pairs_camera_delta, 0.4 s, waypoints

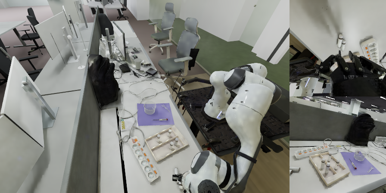R 208 454 715, 1 44 90, -99 -9 5, 38. Camera 931, -1 -73 -68

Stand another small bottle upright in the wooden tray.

position x=+6 y=+45 z=-1 rotation rx=-3.6 ry=+5.6 rz=+3.2 grip=-1
